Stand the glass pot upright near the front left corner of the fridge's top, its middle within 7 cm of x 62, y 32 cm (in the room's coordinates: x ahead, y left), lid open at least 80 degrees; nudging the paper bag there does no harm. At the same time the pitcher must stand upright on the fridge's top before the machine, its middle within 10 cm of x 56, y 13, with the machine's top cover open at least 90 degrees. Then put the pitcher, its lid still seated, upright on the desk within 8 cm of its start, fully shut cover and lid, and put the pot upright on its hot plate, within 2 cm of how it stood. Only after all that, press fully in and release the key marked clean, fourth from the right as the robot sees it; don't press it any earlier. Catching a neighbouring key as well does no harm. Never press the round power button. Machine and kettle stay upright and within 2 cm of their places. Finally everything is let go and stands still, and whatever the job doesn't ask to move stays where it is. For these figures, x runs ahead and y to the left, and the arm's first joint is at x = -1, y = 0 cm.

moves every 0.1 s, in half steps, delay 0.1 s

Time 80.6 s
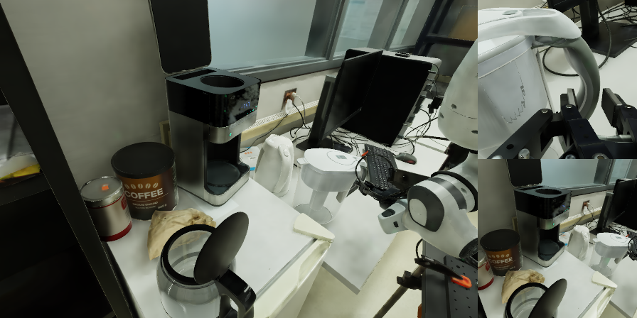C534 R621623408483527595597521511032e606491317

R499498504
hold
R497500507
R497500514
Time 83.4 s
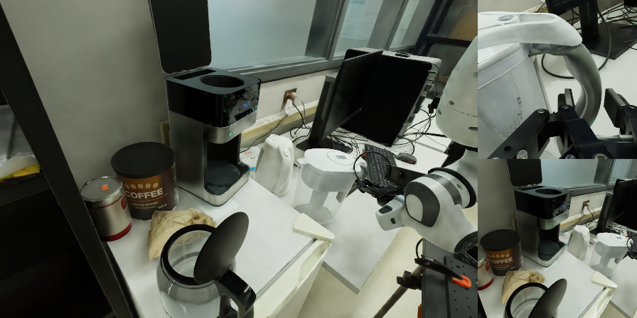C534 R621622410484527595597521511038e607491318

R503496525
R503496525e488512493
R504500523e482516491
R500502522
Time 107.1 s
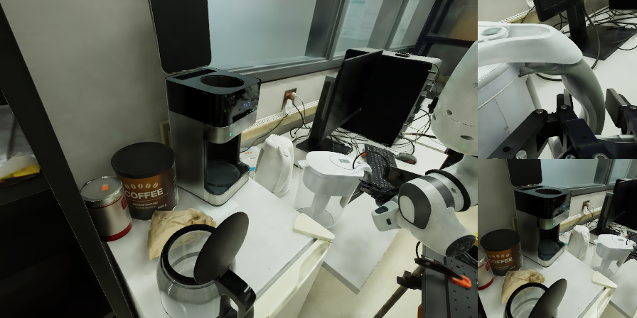C534 R622622409492526596598521503040e603493312

R505490470
R505476444
R501464425
R500460429
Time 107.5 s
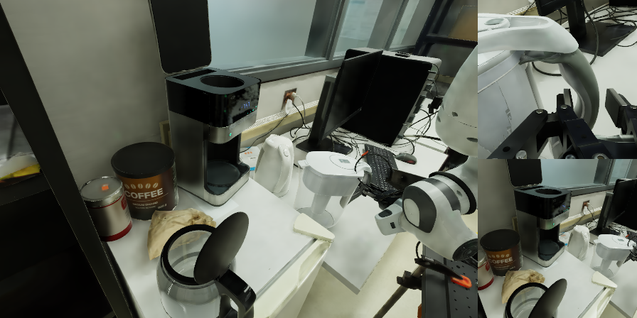C534 R622622403491529595598520503040e604490309

R489434414508500501500
R482412403511498500500
R465392398513498499500
R452380397513498501500
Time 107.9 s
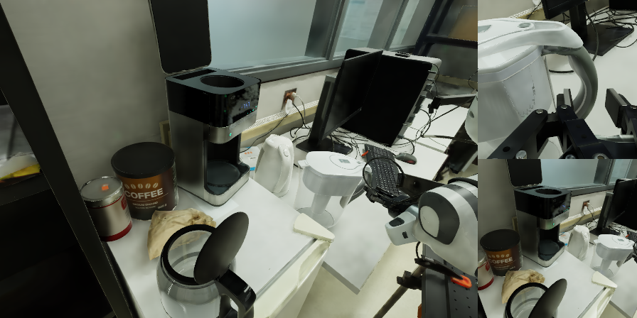C534 R620615391490526596598518505040e610482302

R423374427511498500500
R404374456510498502500
R391372483508498501500
R387374498507500503500
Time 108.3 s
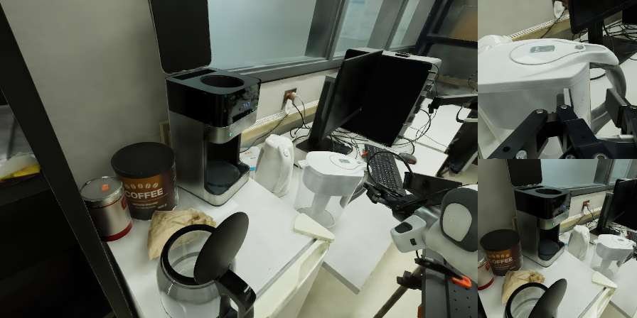C534 R605600381486522596598516511040e627469296

R384376506507500503500
R379380508508500501500
R375384507506500500500
R373390506506500500500
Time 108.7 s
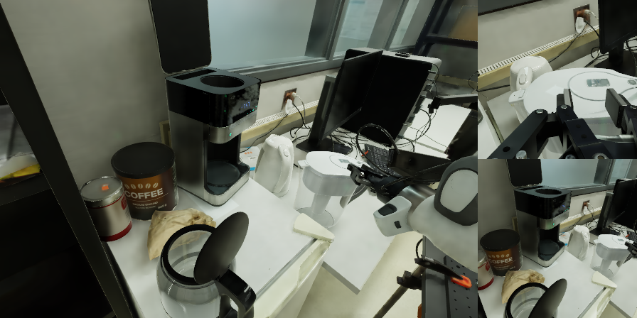C534 R589586381483519597598515514040e642463297

R369394505504498500500
R367398506504498500500
R367400506504498500500
R366400508505498498500
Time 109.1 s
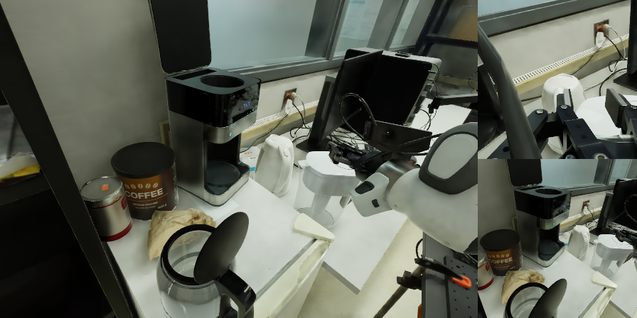C534 R569571380480516597597514518040e648461297

R364402507
R362404506503498497500
R360406505503498497500
R358410506505496498500
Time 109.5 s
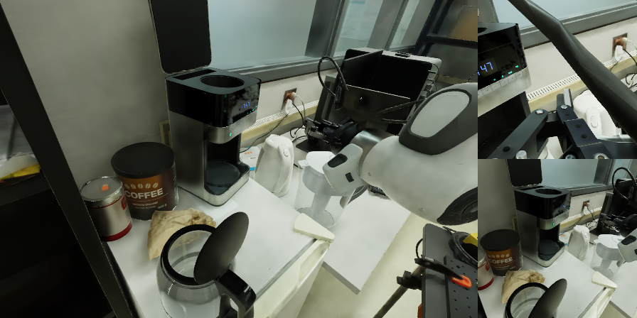C534 R550555380477515596597512521040e647461296

R355414508505498498500
R353418507505498498500
R349420507506498496500
R345422506508496497500
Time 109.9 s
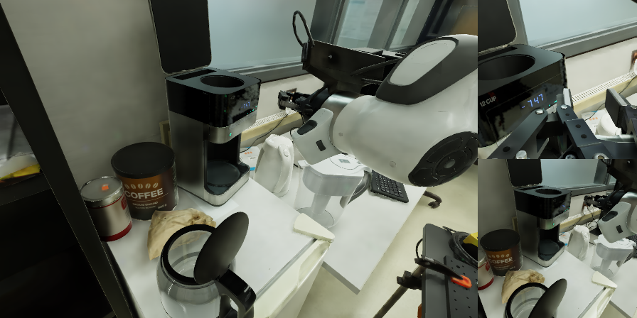C534 R532540381474513596596511525040e643462294

R356438510508496497517
R369456515507496498517
R381472520505496498513
R407488519
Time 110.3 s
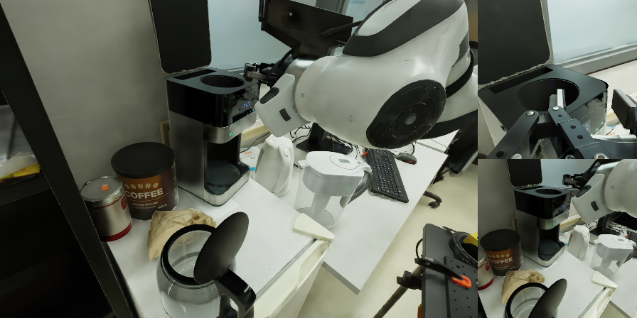C534 R514527381470510595595508529055e635465292

R409492524503498497512
R404492527503498497513
R394488529505496498510
R406494525e427544512
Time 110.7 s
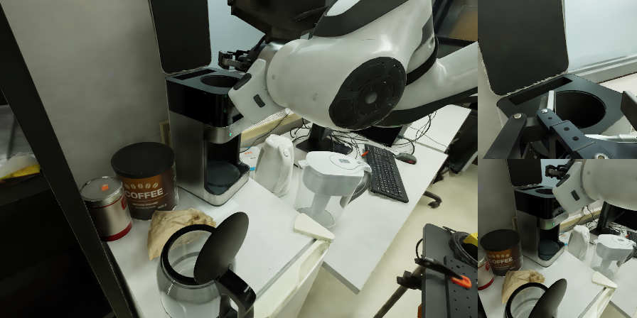C534 R501522384468508594595506532070e626469292

R402496524504496500518e423548515
R398498524503494499518
R391494526503494499515
R405500523503494499506
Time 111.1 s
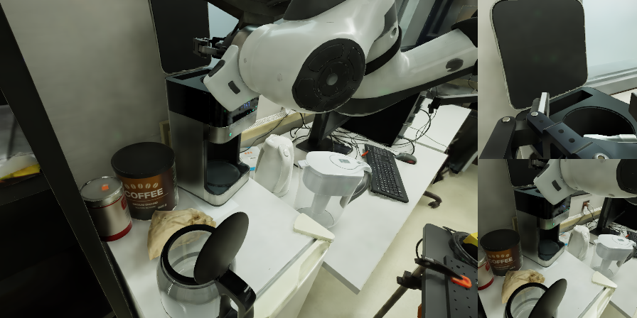C534 R492518386465506593594504535085e620472293

R401502523
R395506526503494499500
R386504528503494499500
R405512523
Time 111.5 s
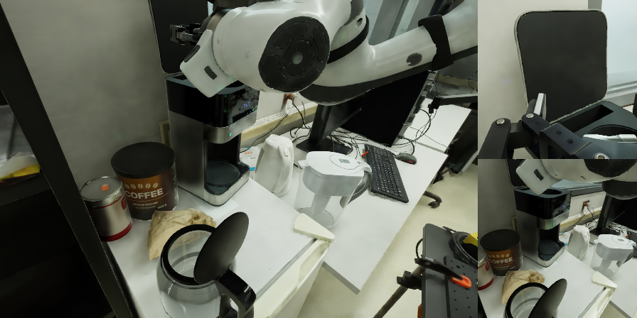C534 R481513389462504592592502538088e613478295

R407524534503496499500
R403534544504496500500
R409538546
R411544557504496501500
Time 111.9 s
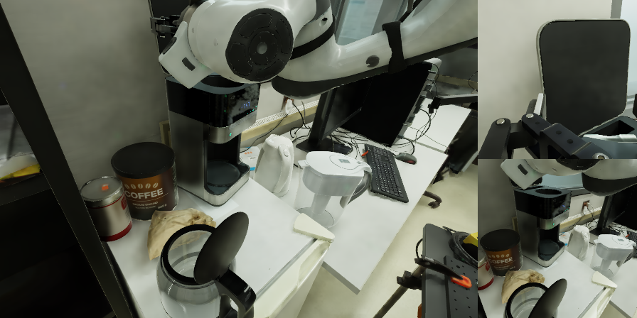C534 R471511394460501592592499540088e606485299

R413548563
R429546549
R438544549500498504500
R446544545
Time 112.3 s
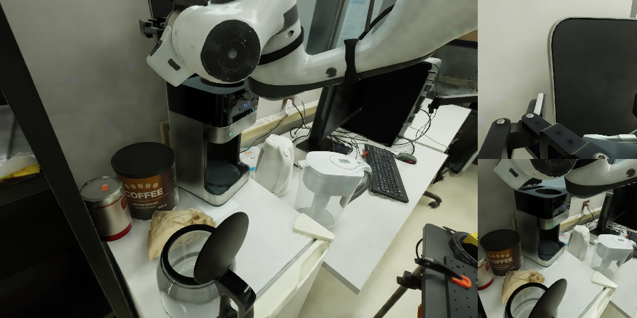C534 R463512403459499591591498541088e598496305

R452542539
R461544539
R467544534
R473544530
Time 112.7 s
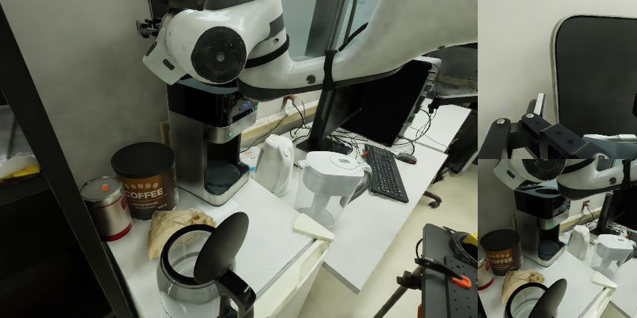C534 R460513408459497591591498541088e595503310

R477544525
R479544522495498502500
R482544519495498502500
R482546519495498502500
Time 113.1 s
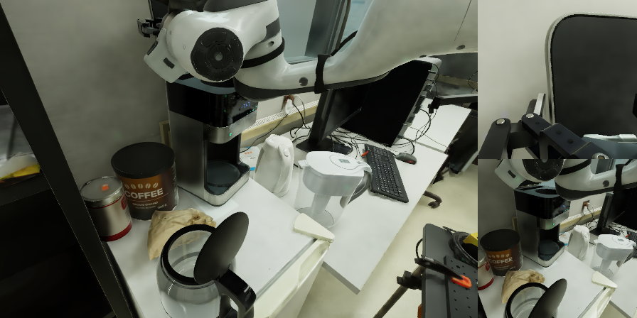C534 R459512412459496591591498541088e594507313

R483546517493500502500
R484548513493500502500
R486548509492500503500
R487548506492500503500
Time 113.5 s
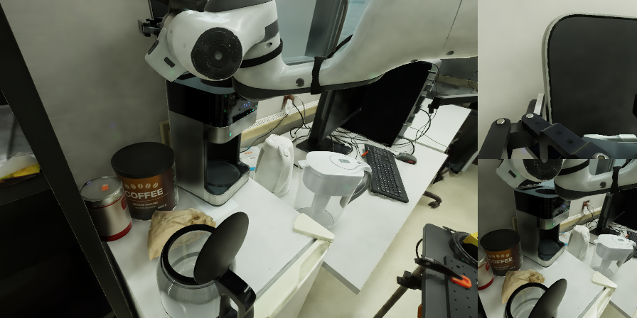C534 R458512414458496591591497542088e594509315

R488548504492500503500
R488548504492500503500
R488548504493500502500
R488542502493500502500
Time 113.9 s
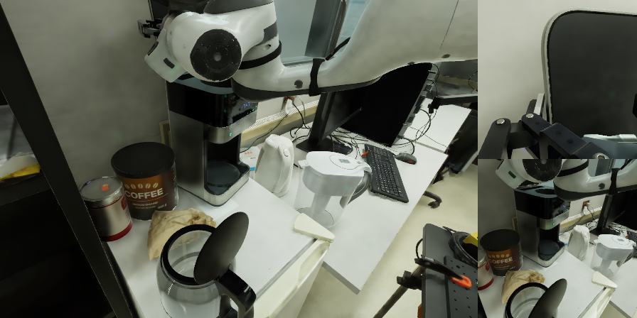C534 R458515415458497591591499542088e593511315

R491528501
R494510500
hold
R500492500
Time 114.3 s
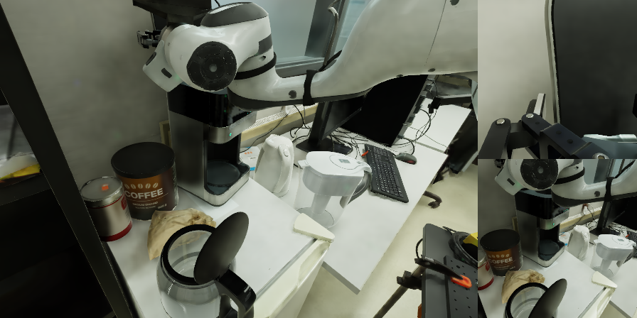C534 R456519415458499591591500542088e593514316

R503494499
hold
hold
hold
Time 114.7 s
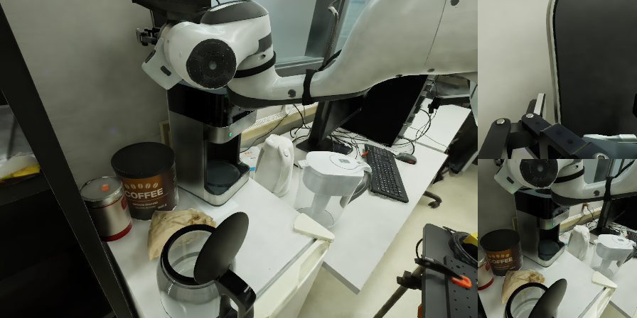C534 R456518415458498591591500542088e592514317

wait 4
R510498502497502503500
R518494503494504504500
R529486496487506512500
R537478487479508520500
R546470475473512530500
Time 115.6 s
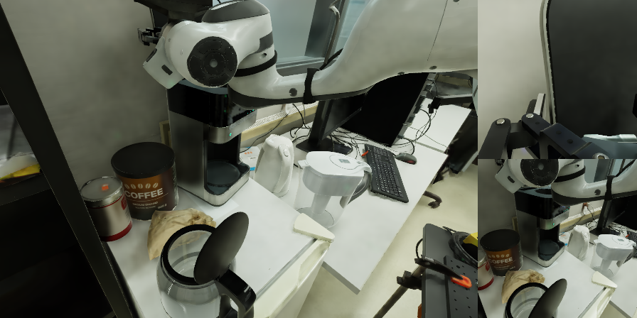C534 R458517416459500591591504540088e593511316

R553468463468516537500
R564468457464516542500
R570470452462516543500
R581476446460516542495
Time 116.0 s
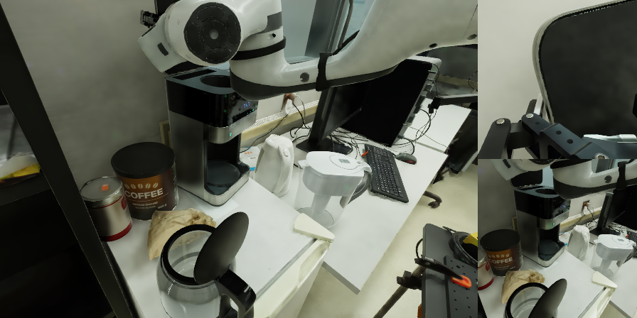C534 R463512410464507593591525533088e597501311

R588482440460516542495
R592498435460516542490
R594512431459514544494
R591528433459514544489
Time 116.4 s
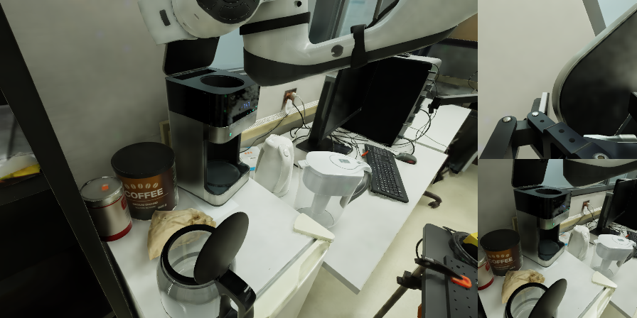C534 R470509403467515593587545523079e603490306

R588538436459516544494
R584546440459518544490
R577548442461518545495
R568548447461518545488
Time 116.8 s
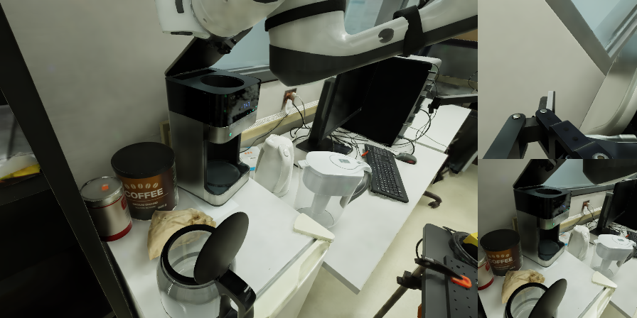C534 R480516393469528591575566505065e612480301

R563548454462518547493
R555544464463518550488
R548540470465518551495
R553542484465518551490
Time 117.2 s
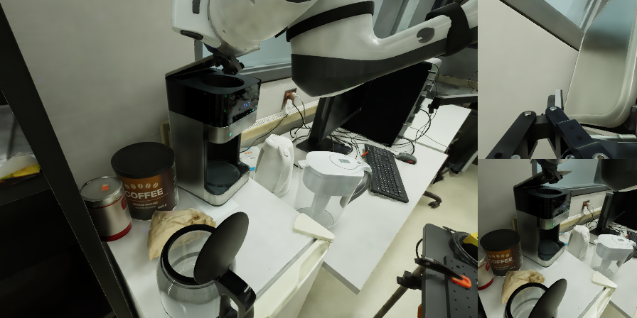C534 R486524386470538588560579487051e618475299

R562544494465518551494
R557538497464520553494
R553530497464522553500
R547516489465522551500
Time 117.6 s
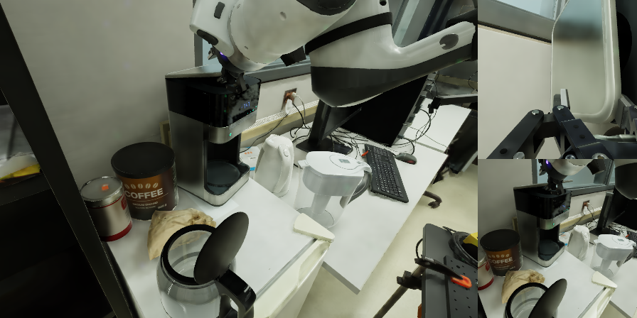C534 R492532384468545583539587468046e622471299

R544506481466522549500
R548496470464524548500
R552490460463524546500
R547492463467524534500
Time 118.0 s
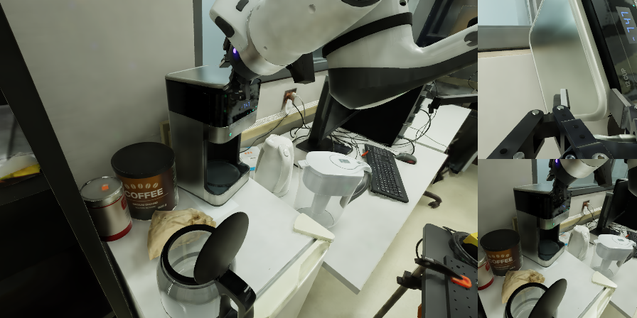C534 R497534381467551580519586453046e627469299

R539498466473520526500
R540512464470526521500
R541526460467532519500
R545532457461538517500
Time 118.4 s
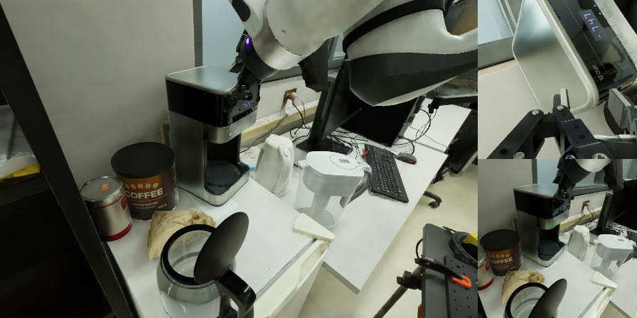C534 R501535375468559574504579439046e632466298

R546532454459540518500
R546532454459540518500
R548530454459540518500
R547528458461540517500
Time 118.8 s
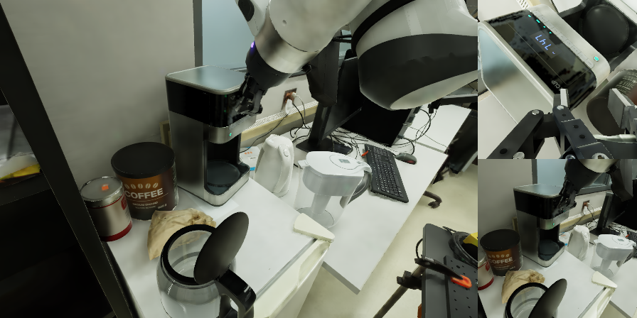C534 R506542366476572564488564424046e634465296

R544524466466536515500
R537518472471532512500
R529508486481524510500
R525504491486522509500
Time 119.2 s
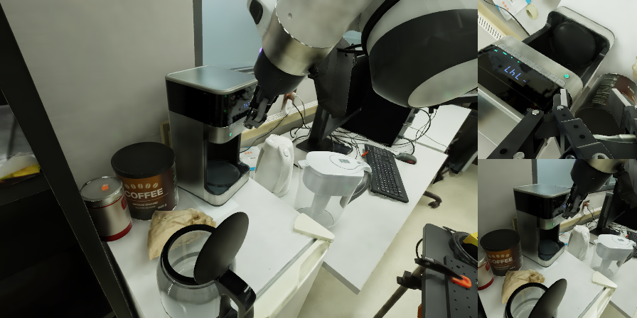C534 R511547360480582554474549417046e636464296

R523500492487520510500
R521500491488520508500
R520500493488518508500
R519500495488518508500
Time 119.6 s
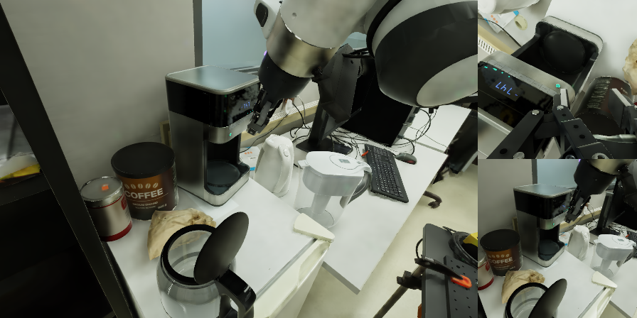C534 R513549357481585550468542415046e637464296

R519500495488518508500
R519500497489518506500
R515496500491514505500
R513492505496512505500
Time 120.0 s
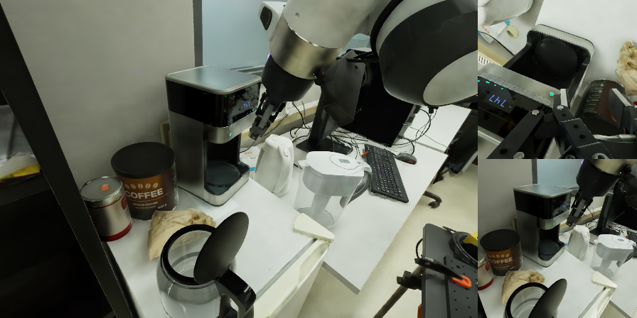C534 R514551355482587545463537415046e638464296

R510488508499510504500
R509488510499510504500
R509488510499510504500
R507488509500510504500
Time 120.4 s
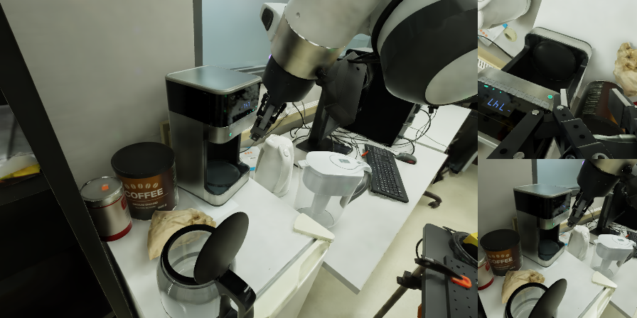C534 R515551354483588544462536415046e638464296

R506488511500508504500
R505492510
R503496510
R503500508
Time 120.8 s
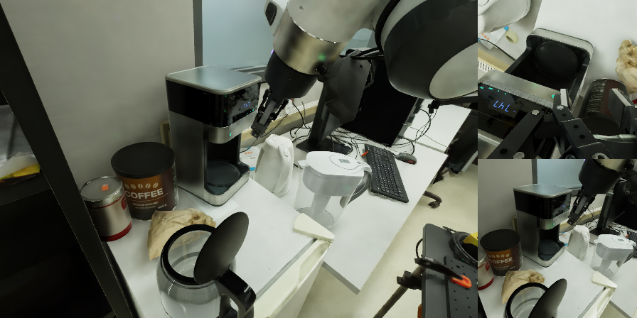C534 R515550355482588545458534416046e639463296

R500502504
hold
hold
hold
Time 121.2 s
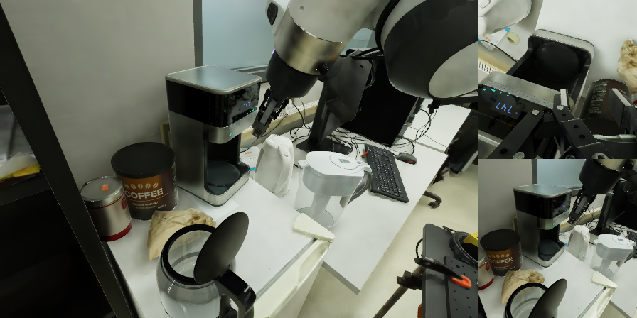C534 R516550355483588545458534416046e639463296

hold
R508512484488508504500
R518526466476518508500
R528538451463528511500
R533542442458532514500
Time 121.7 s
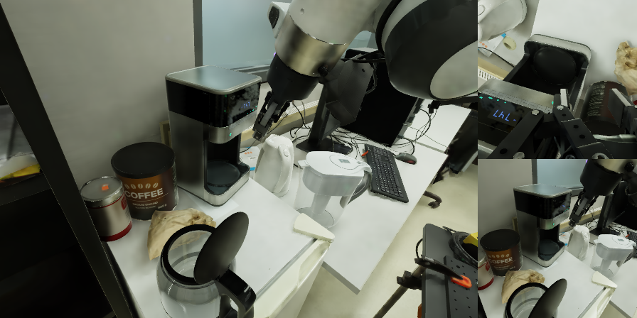C534 R518553353484591539452527417046e640463296

R536540441456534515500
R536540441455534517500
R534538440455534517492
R534538440454534518492
